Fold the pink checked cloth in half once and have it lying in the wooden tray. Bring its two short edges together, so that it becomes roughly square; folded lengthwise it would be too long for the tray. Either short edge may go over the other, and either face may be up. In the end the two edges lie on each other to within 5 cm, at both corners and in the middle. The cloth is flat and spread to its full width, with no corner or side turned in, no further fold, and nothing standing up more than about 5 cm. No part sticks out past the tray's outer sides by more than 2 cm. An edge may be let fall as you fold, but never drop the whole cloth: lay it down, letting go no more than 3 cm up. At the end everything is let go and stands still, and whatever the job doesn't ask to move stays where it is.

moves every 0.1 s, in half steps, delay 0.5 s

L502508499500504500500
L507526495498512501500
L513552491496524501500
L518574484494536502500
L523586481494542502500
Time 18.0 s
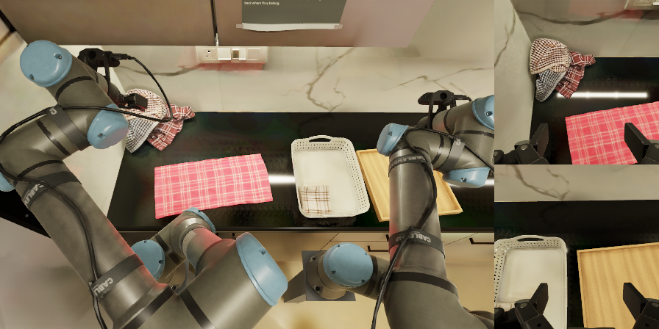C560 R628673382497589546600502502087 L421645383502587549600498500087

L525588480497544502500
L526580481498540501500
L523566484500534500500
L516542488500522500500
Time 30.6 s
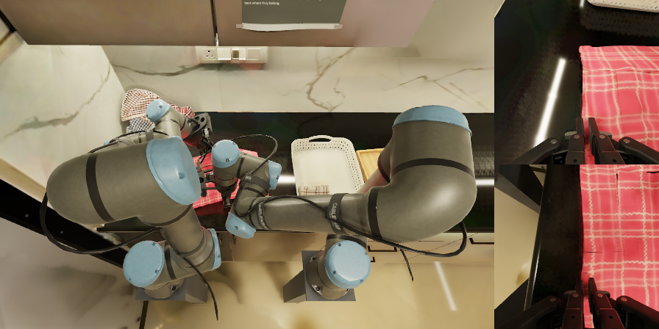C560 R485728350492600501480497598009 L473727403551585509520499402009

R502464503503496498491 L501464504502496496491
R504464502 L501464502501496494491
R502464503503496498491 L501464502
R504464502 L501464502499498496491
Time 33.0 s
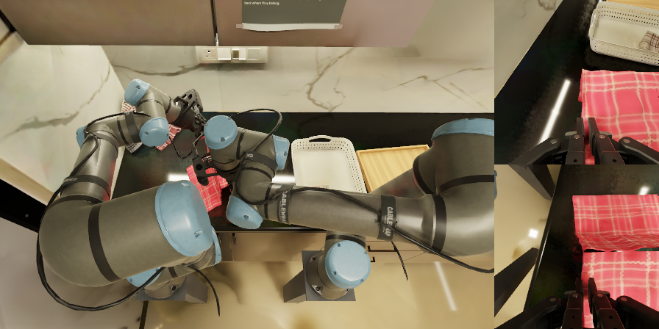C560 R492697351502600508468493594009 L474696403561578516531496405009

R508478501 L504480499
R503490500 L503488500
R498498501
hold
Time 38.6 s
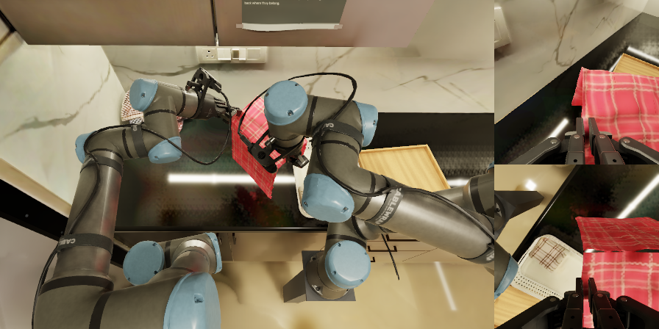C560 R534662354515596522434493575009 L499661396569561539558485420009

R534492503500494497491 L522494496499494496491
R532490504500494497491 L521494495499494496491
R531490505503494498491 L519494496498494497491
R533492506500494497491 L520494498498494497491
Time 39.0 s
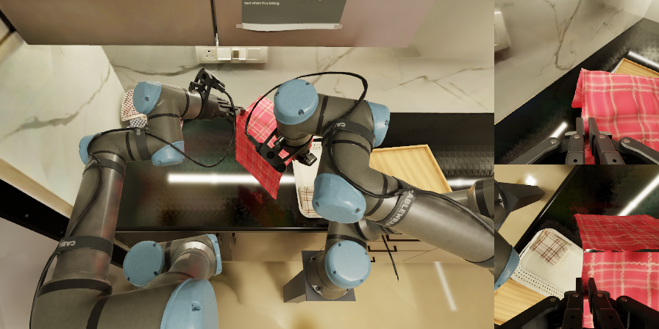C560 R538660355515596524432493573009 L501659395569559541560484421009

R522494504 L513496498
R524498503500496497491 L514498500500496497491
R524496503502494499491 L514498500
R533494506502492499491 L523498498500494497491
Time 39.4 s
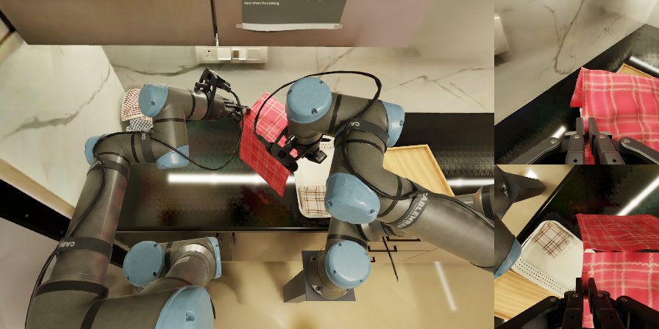C560 R544658356516595525429493570009 L506657394569557544562483424009

R532494507500494497491 L522498499500494497491
R532494507500494497491 L523498498499494496491
R532496507502494496491 L522498499499494496491
R535494507502494499491 L523498498498494497491
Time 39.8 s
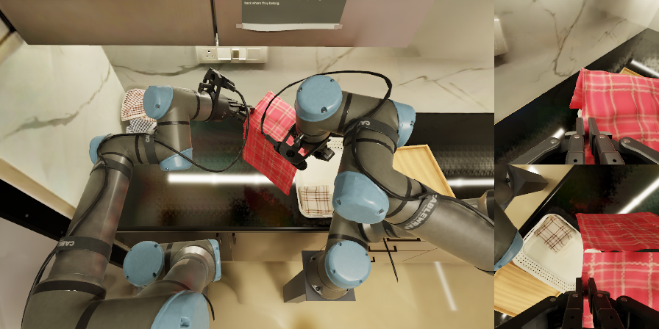C560 R548657357516595526427493568009 L509656394569556545564482425009

R533496506500494497491 L522498499500494497491
R522496504 L514500500
R521498505500496497491 L516500501500496497491
R523498505502496499491 L517502500
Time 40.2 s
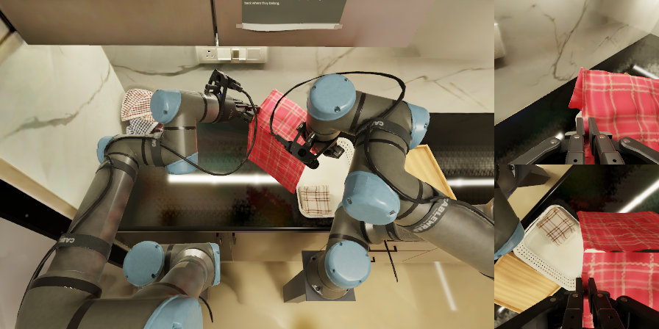C560 R554656358516595528424494565009 L513655393569554548566481427009

R533496508502494499491 L524500500499494498491
R532498507502494499491 L523500501499494498491
R533498508500494497491 L523498501500494497491
R532498507502494496491 L523498501500496497491
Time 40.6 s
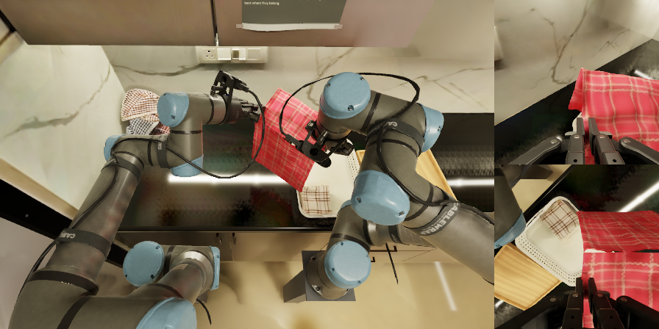C560 R559655359516594529422495562009 L516654393569553550568480429009

R533496508500494497491 L524498500500496497491
R532496507502494499491 L524500500500494497491
R522498504 L516500501
R522500504502496499491 L516500501500496497491
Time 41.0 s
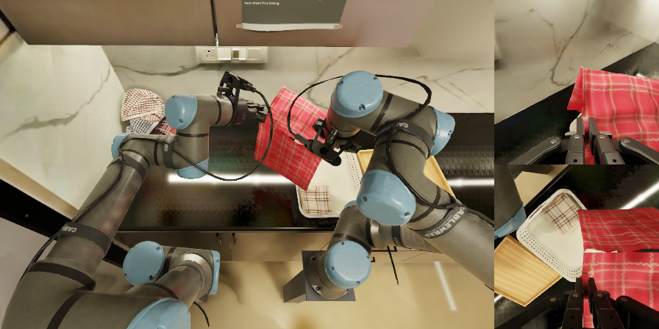C560 R564654360516594530420495559009 L521653393568552552569478431009

R525500507 L517502503
R531498509502494499491 L524500503500496497491
R531498509 L524500503499494498491
R532498507500494497491 L524498500500494497491
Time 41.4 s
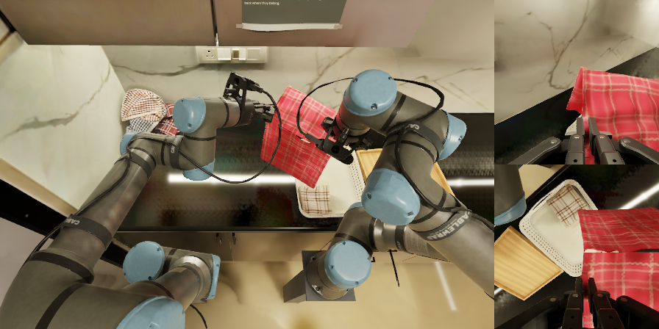C560 R569653362516593532417495556009 L525652393567550554571477433009

R533500508500494497491 L526498501500494497491
R530500508500494497491 L524500503
R531498509502494499491 L524500503499494498491
R520500503 L514500502
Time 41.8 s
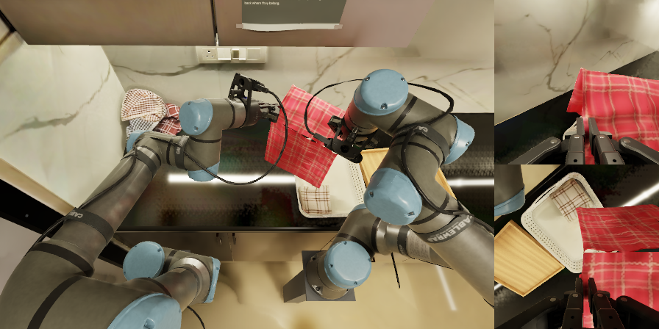C560 R574653363516593533416495554009 L528652393567549556572477435009

R521500505 L518500502500496497491
R523500505500496500491 L520500503
R531498509502494499491 L527500503500496497491
R531500509500494497491 L524500503499494498491
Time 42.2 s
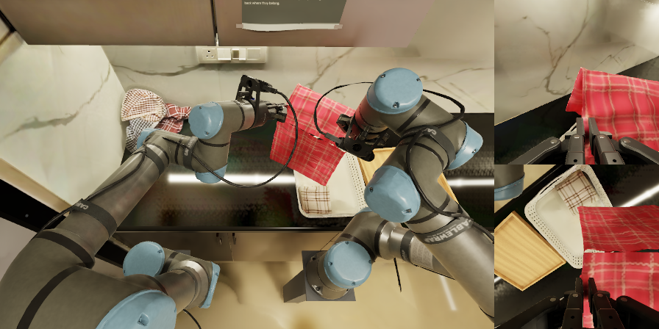C560 R580652365516593534414496551009 L533651393566548558574475437009

R531500509502496499491 L524500503500494497491
R531500509500496500491 L524500503
R530500508500494500491 L527500503500496497491
R530500508500494497491 L527500503499494498491
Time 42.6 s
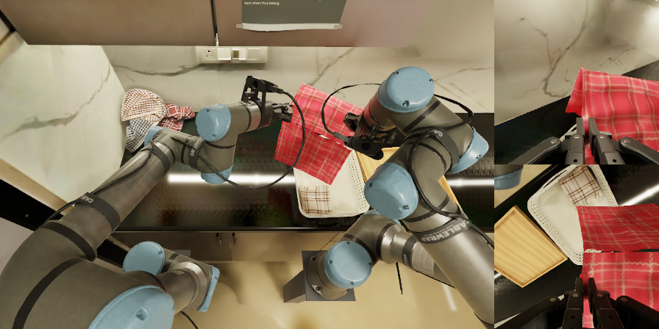C560 R584652366515592536413496549009 L537651393565546560574475438009

R519502506 L517502503
R519502506500496500491 L517500503
R523500508500496500491 L520500503502496499491
R531500509 L527500503
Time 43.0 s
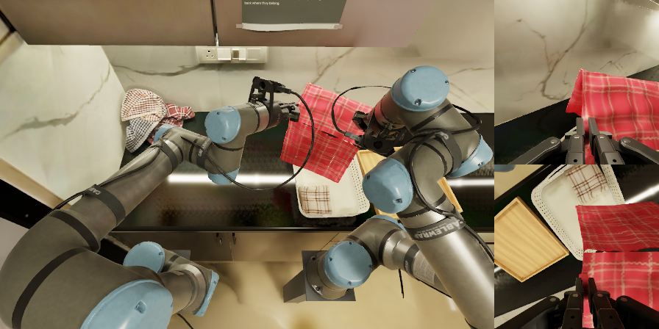C560 R590651368515592537411496546009 L541650393564545562576474440009

R530500511500496497491 L525502504500494497491
R530500511500494500491 L525500504
R530500511502494499491 L527500503500496497491
R531500509500494500491 L527500503502496499491
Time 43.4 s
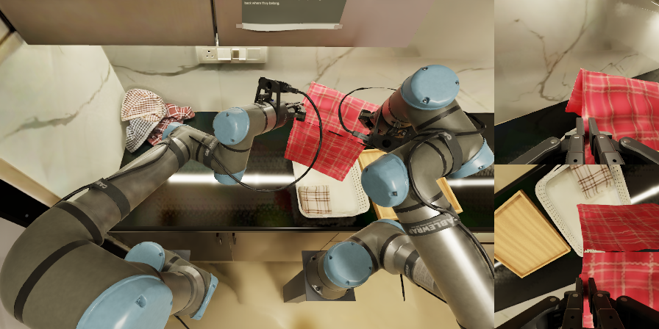C560 R594651370515591538410496543009 L545650393563545563577473442009

R529500509 L527500503500494497491
R519500506 L517500503
R517500507502496499491 L518500504
R523498508 L521500505500498500491
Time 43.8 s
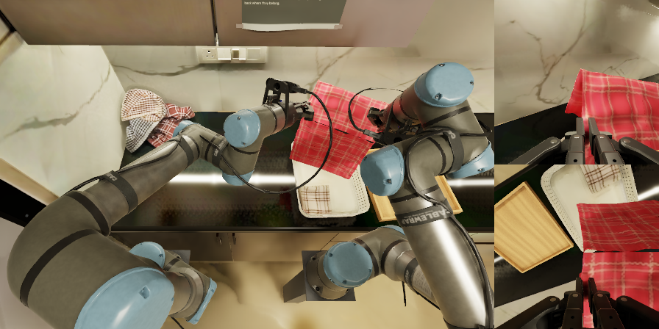C560 R600650372514591539409497541009 L550649393562544565578472444009

R530500511502494499491 L528500505502496499491
R530500511 L527500503
R530498511500494500491 L527500503502494499491
R530498511 L526500506
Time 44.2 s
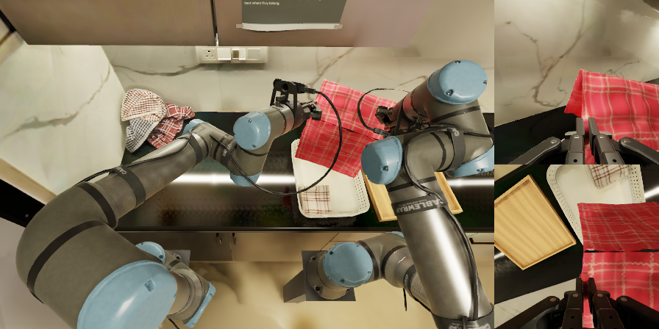C560 R605650373514591540408497538009 L554649394561542567579471446009

R530496511500494500491 L528500505499494498491
R530498511502494499491 L526500506
R519498506 L518502502
R517500507 L518504504500498500491
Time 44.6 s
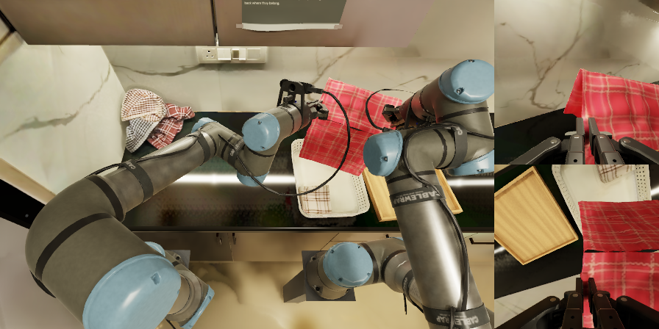C560 R610649375513590541407497536009 L558648394560541568580471447009

R520500508500498500491 L521502505502496499491
R530498511501496502491 L526500506
R530496511501494502491 L526500506502496499491
R528496512 L528500505499496498491
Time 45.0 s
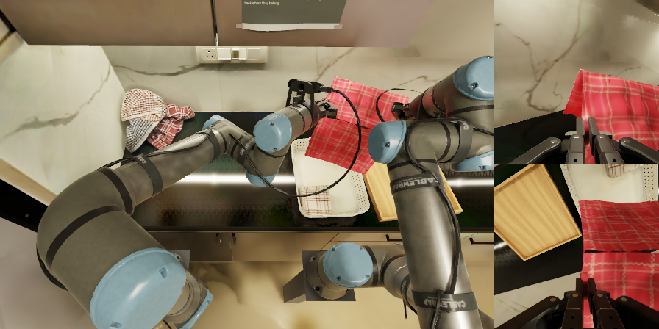C560 R615649377512590542405498532009 L563647394559541570581470449009

R528496512500496500491 L528500505499494498491
R528498512500496500491 L528500505
R530498511500494500491 L528502505500496500491
R519498509 L518502504
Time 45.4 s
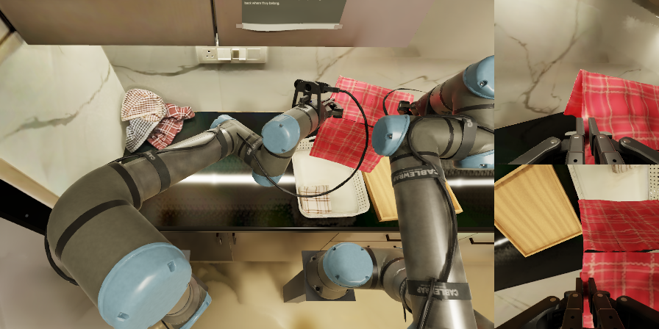C560 R620648379511590543405498531009 L567647395558540571581470450009

R520498508 L518504504500496500491
R521498509500496500491 L519502506
R530498511 L529502506502496499491
R528498512502494499491 L526502506500496500491
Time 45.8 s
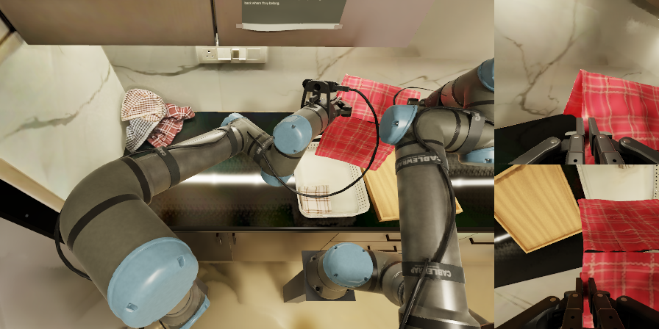C560 R625648381510590543404497528009 L572646395557539573582469453009

R529498513 L529502506500494497491
R529498513501494502491 L529502506
R529498513 L529502506
R528498512500494500491 L526500506500496500491
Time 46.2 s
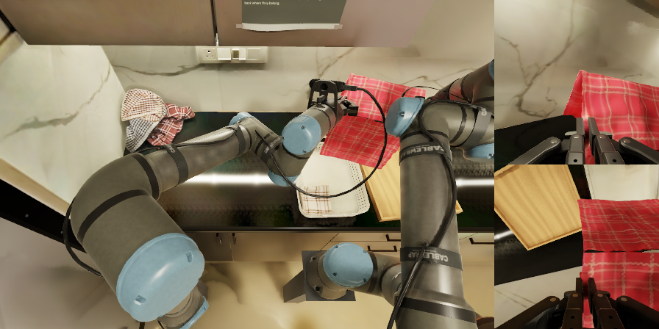C560 R629647383509590543403498526009 L576646396556539574583468454009

R517500507 L518504504
R517500507 L518506504
R520500510501496502491 L521506505500498500491
R529500513 L527504507500496500491
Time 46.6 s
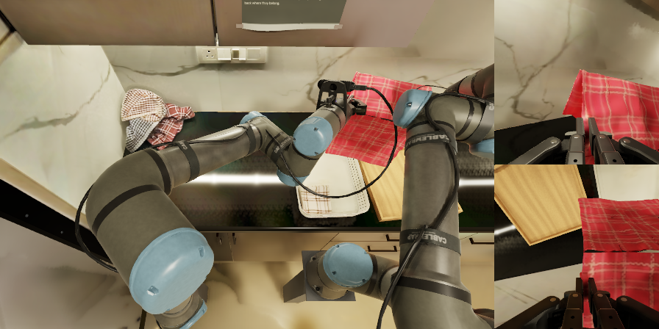C560 R635647385508589544403498523009 L581646397554538575584467456009

R529500513500494500491 L529504506
R529500513 L527504507500496500491
R528500515500494500491 L529504506499496498491
R528500515 L527506507499494498491
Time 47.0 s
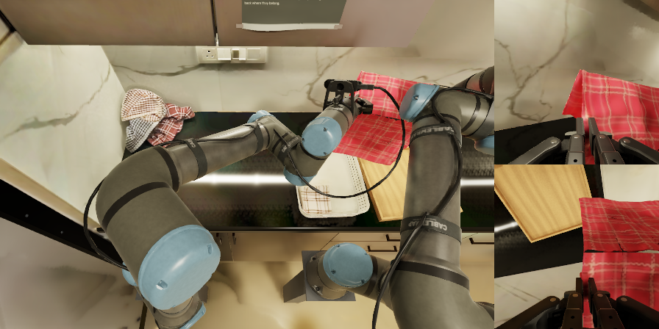C560 R639647387508589544402498521009 L585645397553537576584467457009

R528500515501494502491 L529504506
R519500509 L518506504
R519500509 L519506506498498501491
R520502510500496500491 L520508508498496501491
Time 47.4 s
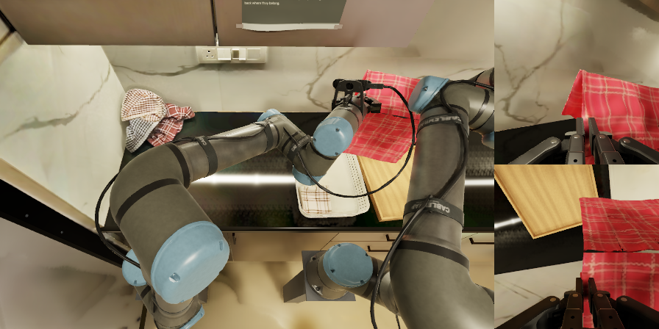C560 R645646389506589545402498518009 L591645398552537577585466459009

R528502515 L529508509500494500491
R528504515498494501491 L527508507
R528502515498494501491 L527508507499496498491
R528504515498494501491 L527508507
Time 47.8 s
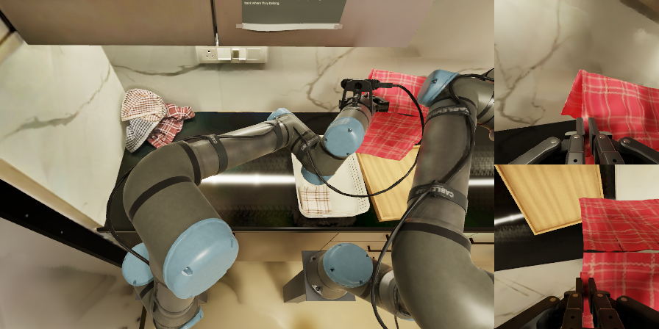C560 R649646391505589545401497515009 L595645399551537578585466461009

R528504515 L527510507497496500491
R528504515500496500491 L527510507500496500491
R517502510 L519508506
R515504511500496500491 L517510507500496500491
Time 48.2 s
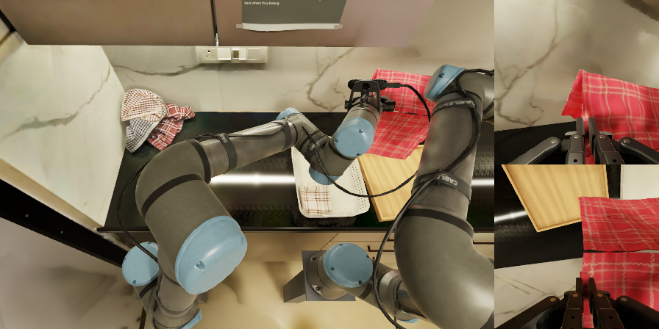C560 R654647394504589545401498513009 L599645400549536579586465463009

R517508513498496501491 L519510509
R527510517498494501491 L526514509497494500491
R526510516498494501491 L526514509
R526510516498494501491 L526514509497494500491
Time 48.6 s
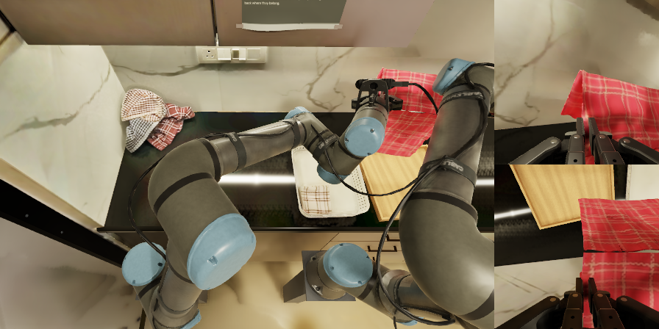C560 R659647396502589545401498510009 L604646401547537580587464465009

R524510517 L527514510
R524510517498494501491 L527516510497496500491
R524510517 L527516510497496500491
R515506511 L516512506
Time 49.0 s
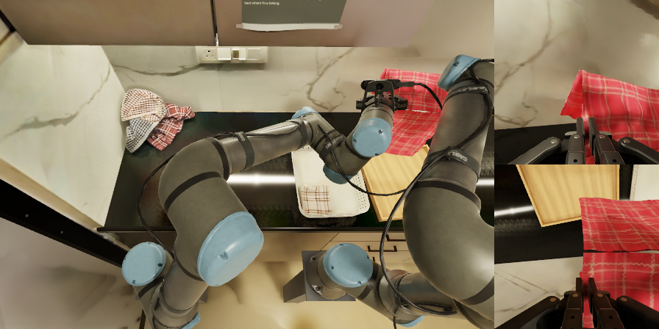C560 R663648399501590544400498507009 L608647402546537581587464467009

R514510510498498501491 L515514507
R514512512498496501491 L516518508497496500491
R522518516497494502491 L523524511
R520518518497494502491 L523522511497494500491
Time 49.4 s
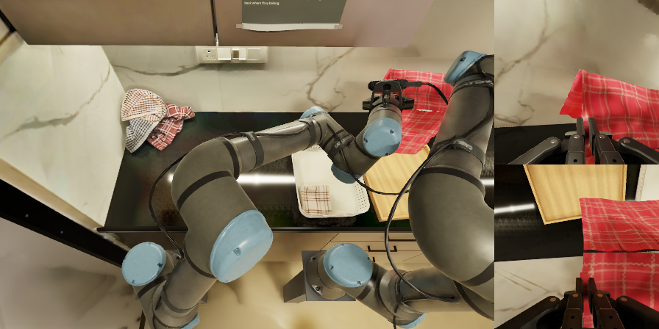C560 R668650402499590544400497504009 L613648404544537582588463470009

R520518518497494502491 L521524509
R520518518497494500491 L521522509497496500491
R522518516497494500491 L521524509496496498491
R522518516496494501491 L523522511496496498491
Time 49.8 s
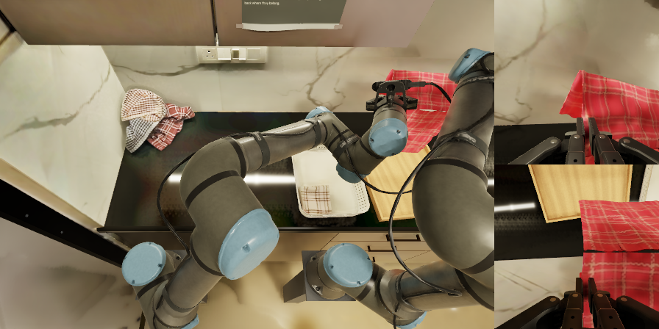C560 R671652404498590543400497502009 L616650405543538582588461472009

R514512512 L515518507
R511514512 L513520508498496501491
R511518512498498501491 L511524509497496500491
R514522517497496502491 L518528512496496498491
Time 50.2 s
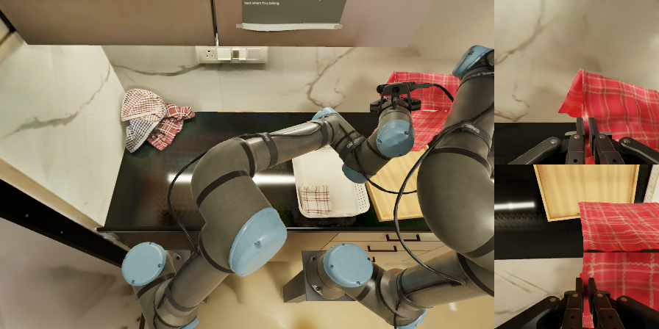C560 R675655407496591541400497498009 L620653406541539582588460474009

R516522518496494501491 L517528510494496499491
R514524517496494501491 L518528512494496499491
R516524516496494501491 L517530510
R516524516494496502491 L517530510496496498491
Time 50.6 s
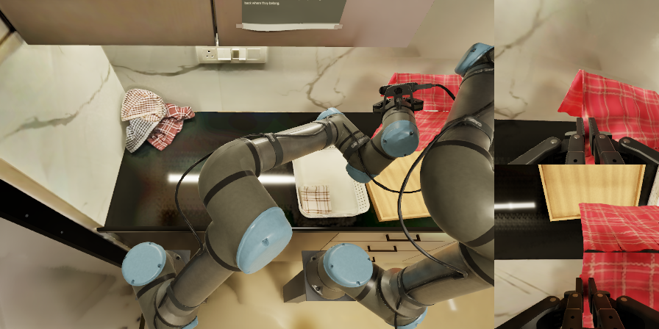C560 R678657410495592540400496496009 L623656407540539583588459477009

R516524516494496502491 L517530510
R510516510 L510520507
R507518510497496500491 L509524509496498501491
R509522509496498501491 L510526507494498499491
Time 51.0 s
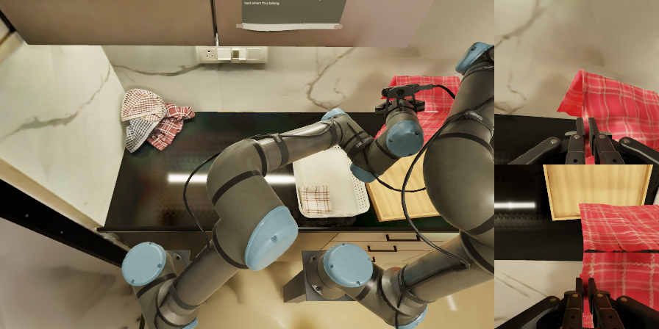C560 R681661413494593537400496493009 L626660409539541582588457480009

R512530513494496502491 L514534510493498497491
R510528515494496502491 L513534511493498497491
R510528515493496500491 L513534511493496497491
R511528512493496500491 L513534511492496499491
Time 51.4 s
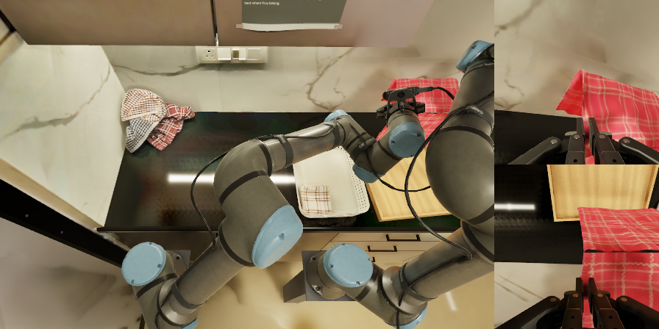C560 R684665415492594534401495491009 L629663410538542582588456482009

R510530515493496500491 L513534511494498499491
R510530515493496500491 L511534509494498499491
R507520510 L507526507
R504520502494498502491 L505526504494498499491
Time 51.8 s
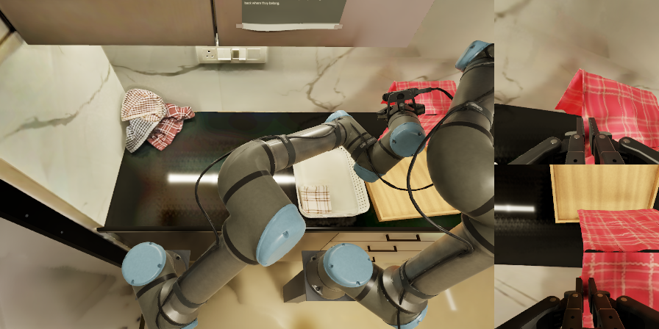C560 R686669417491595531401495489009 L631668411538545581587454485009

R503526498494500502491 L504532499493500500491
R505534497491500501491 L506540498490500500491
R505534497490500500491 L504542499492500499491
R503536498490498500491 L504544499492500499491
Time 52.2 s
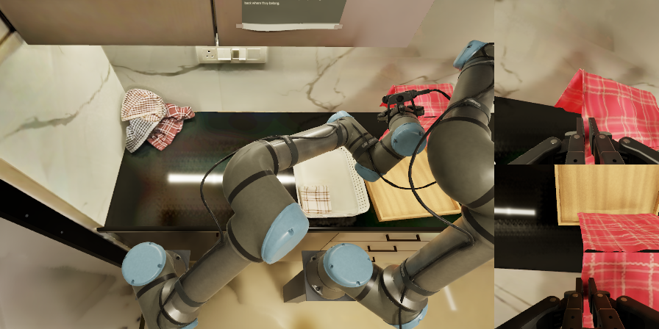C560 R688674420491596527401494487009 L634672413537547580587452488009

R503534498491498501491 L506542498492500499491
R503524498 L504532499493498500491
R501516487494500502491 L502524489493498500491
R503508476494500499491 L500514480493500500491
